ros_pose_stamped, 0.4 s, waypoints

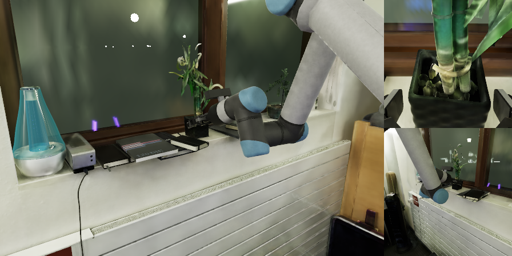R 761 34 53, 90 0 -44, 0 -100 0, 85. Camera -20 620 312, 79 -56 -27, -58 -82 0
pose: {position: {x: 0.7610, y: 0.0340, z: 0.0529}, orientation: {x: -0.849, y: -0.001, z: -0.529, w: 0.001}}
gripper: {position: 0.0845}

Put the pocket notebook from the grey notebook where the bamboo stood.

pose: {position: {x: 0.6797, y: 0.0248, z: 0.1241}, orientation: {x: -0.842, y: 0.061, z: -0.535, w: 0.038}}
gripper: {position: 0.0847}
